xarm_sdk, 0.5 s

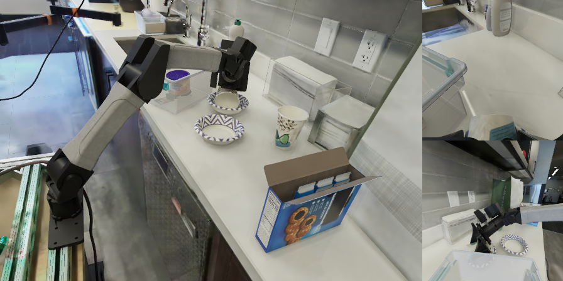R 545 310 64, 35 83 -44, 91 -41 -4, 74. Camera 111 -522 463, 35 75 -56, 92 -37 9
arm.set_servo_cartesian([544.6, 309.8, 63.6, -174.6, -63.9, 61.1])
arm.set_gripper_position(850)

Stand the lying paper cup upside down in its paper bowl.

arm.set_servo_cartesian([548.5, 311.6, 67.1, -177.0, -65.2, 63.4])
arm.set_gripper_position(791)
